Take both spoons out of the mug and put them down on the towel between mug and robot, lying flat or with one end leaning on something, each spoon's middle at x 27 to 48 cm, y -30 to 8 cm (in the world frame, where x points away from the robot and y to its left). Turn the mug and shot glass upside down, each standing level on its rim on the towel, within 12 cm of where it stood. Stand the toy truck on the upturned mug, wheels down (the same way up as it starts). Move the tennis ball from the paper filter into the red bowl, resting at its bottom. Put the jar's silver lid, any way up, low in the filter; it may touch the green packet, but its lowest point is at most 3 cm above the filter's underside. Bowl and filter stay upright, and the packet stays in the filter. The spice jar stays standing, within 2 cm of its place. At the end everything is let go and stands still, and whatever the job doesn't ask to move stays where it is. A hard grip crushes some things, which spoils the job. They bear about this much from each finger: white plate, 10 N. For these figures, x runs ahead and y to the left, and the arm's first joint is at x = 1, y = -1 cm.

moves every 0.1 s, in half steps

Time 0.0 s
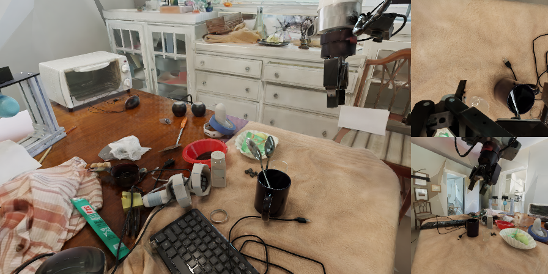C531 R577564385504593463440473425088e646460323

R471500500508502500500
R440500500516504500500
R436500499518504501500
R422500497523504500500
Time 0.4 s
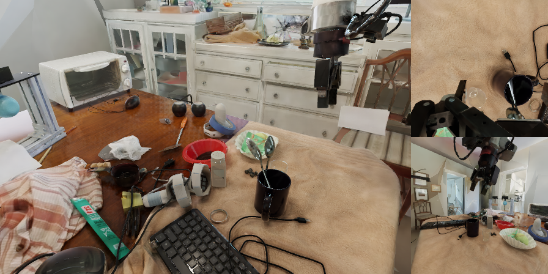C531 R572564385503594467440475424088e646460323

R417500499525506499500
R410502504527506499500
R426502504523506498500
R424500505523506498500
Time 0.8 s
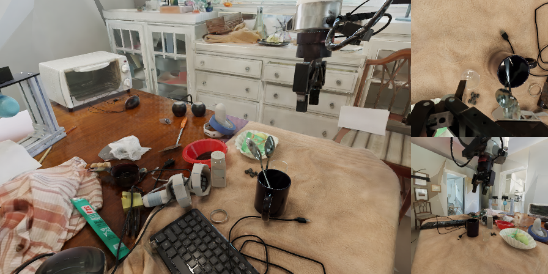C531 R560565384501598478439483423088e644460322

R424498510523506498500
R424496512523506498500
R428498511521506500500
R441498510517506499500
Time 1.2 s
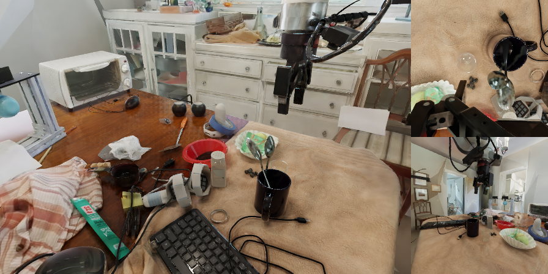C531 R550565384500599488437491423088e640460322

R451498511515504498500
R459498511513504497500
R464496511513504499500
R468496510511504499500
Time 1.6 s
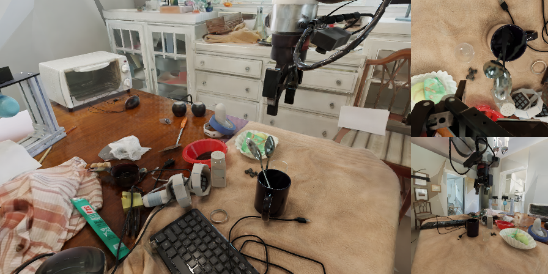C531 R544565384500600494436496423088e638461323

R471496508511504499500
R471496506509504498500
R471498506509502498500
R475498507509502498500
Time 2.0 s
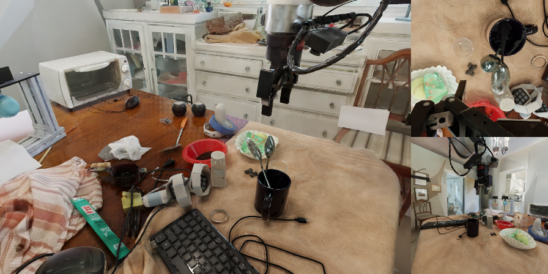C531 R541565384500600497436498423088e637461323

R479498509506502500500
R485498508
R490496507
R492496508
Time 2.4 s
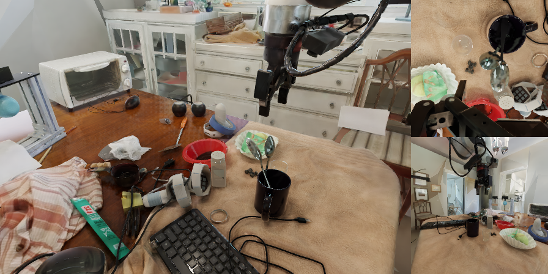C531 R540565385499600499436498424088e636461323

R492496506
R492498506
R493500502
R496500501
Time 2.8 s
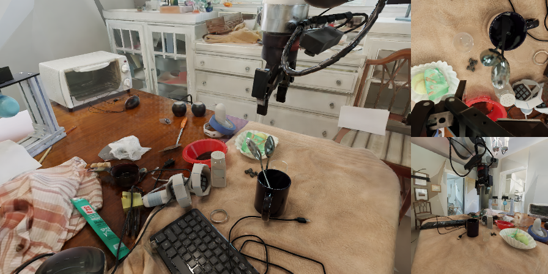C531 R539564385500600500435500424088e635461323

hold
hold
hold
hold
R507514498502508507474
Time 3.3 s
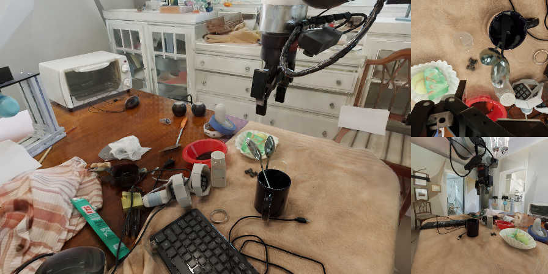C531 R538564385499600500435500424087e635462323

R511528497506514516474
R519548493509524526477
R533562486511530534486
R545564481512534539495
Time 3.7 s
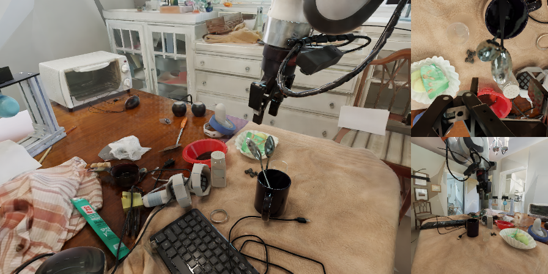C531 R536572387488599507427496432063e636461323

R553562475511534541500
R553560475509534540500
R550556477508532538500
R545542481506526531500
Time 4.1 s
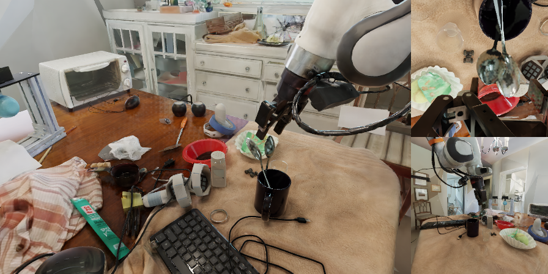C531 R539581385473595516420487441062e640460321

R535534487503518519500
R524526494501510511500
R516522500498508506500
R512522503498506506500
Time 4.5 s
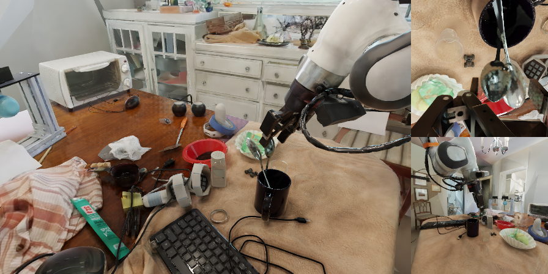C531 R541586384467593519418482446062e639461321

R509524505499504504500
R510520503
R508520502
R508520502
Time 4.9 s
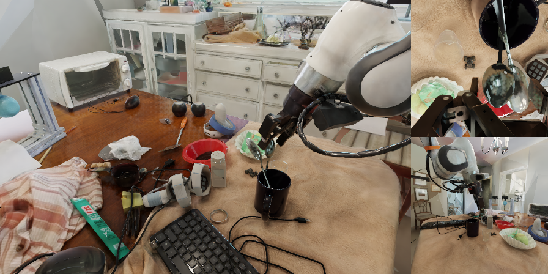C531 R540588385467592520417481448062e637461322

R505520504
R506518502
R504512501
R504506499
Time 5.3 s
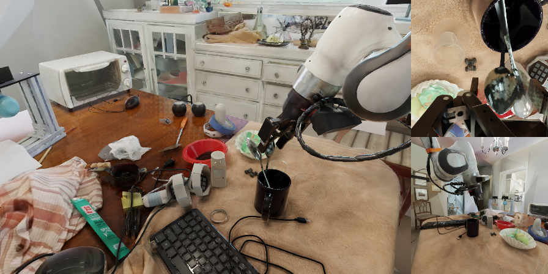C531 R540591385467592520417481448062e635462323

R504502499
R504500501
R506500502
R504502499
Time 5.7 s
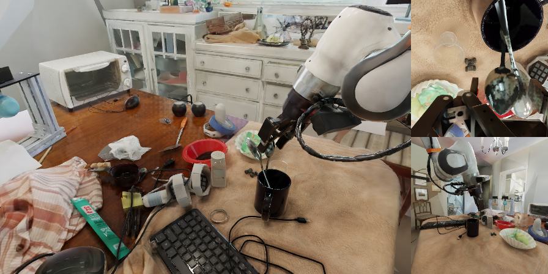C531 R540591385467592519417481448062e635462323

R504502499500500500460
R505502497500500500460
R505502497500500500460
R505502497500500500460
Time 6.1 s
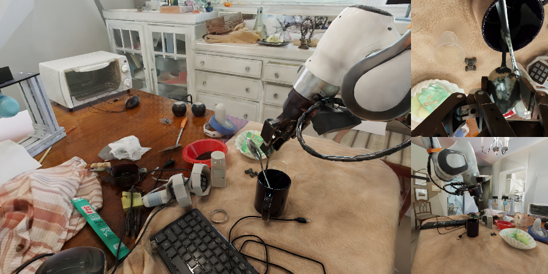C531 R541591385466592519417481448041e635462323

R503502497500500500460
R503502497500500500461
R503502497500500500461
R503502497500500500461
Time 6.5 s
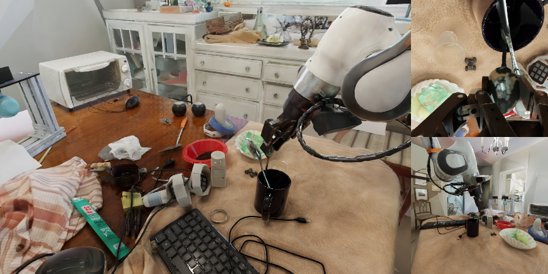C531 R541591385466592520417481448040e635462323

R503502497
R503502497
R503502497
R503502497
R503500497
R503500497
R503502497
R503502497
R503500497
R503500497
R503502497
R502502499
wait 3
R505472512
R506442524
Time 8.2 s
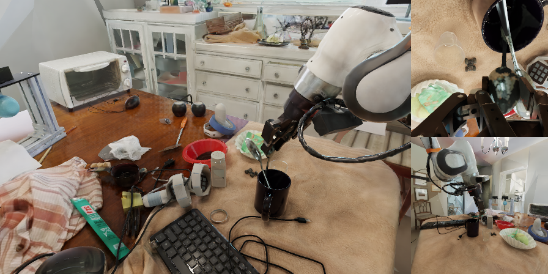C531 R541590385466592519417481448040e636461323

R508406540
R507372558
R505350572501500502490
R507342577
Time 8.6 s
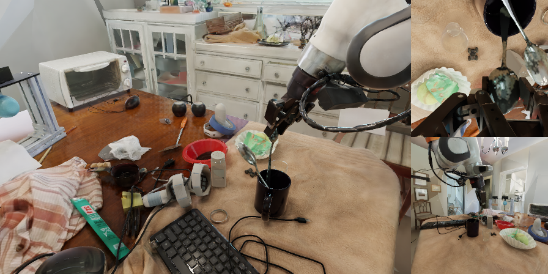C531 R543578389467593517417480449040e644460319

R533372566489504495490
R558406554476510489490
R577452543467514484490
R581484535461518485490
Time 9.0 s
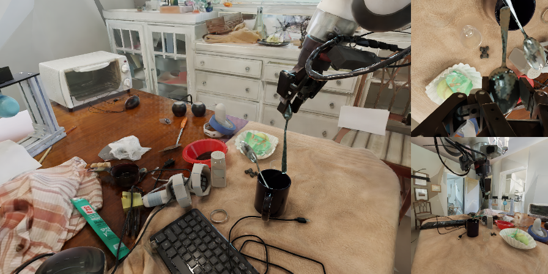C531 R553568393474596506413479456040e652459317

R556494530472514490490
R548510528474512490490
R544524529472512490490
R541530530472512490490
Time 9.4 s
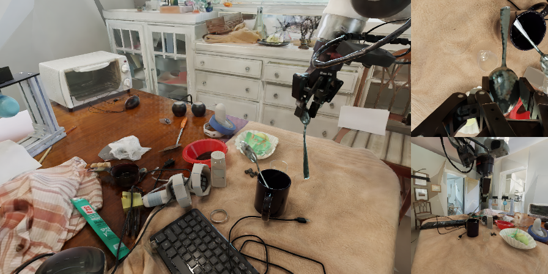C531 R563572392480598492409479465040e652459318

R545542538472514490490
R547550540472514488490
R547556540472514488490
R546560542472514488490
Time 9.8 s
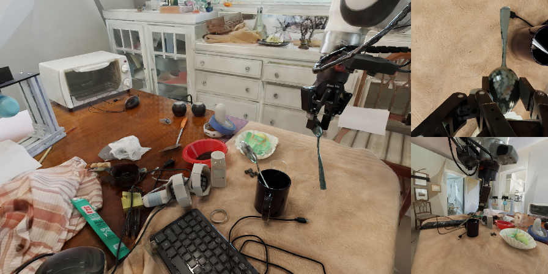C531 R572581391486596477405480475040e647460323

R546562542472514488490
R548564543472514488490
R531546544480510490490
R533548545480510490490
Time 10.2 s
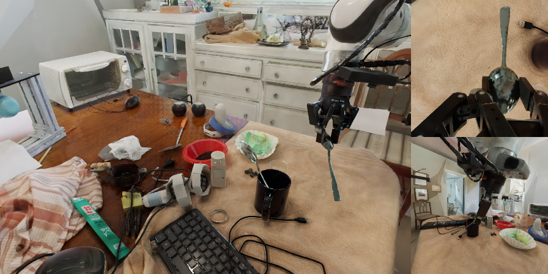C531 R580591391490593464403483483040e640462330

R536550543478512490490
R544558542474514489490
R535544545481510493490
R539550546479510492490
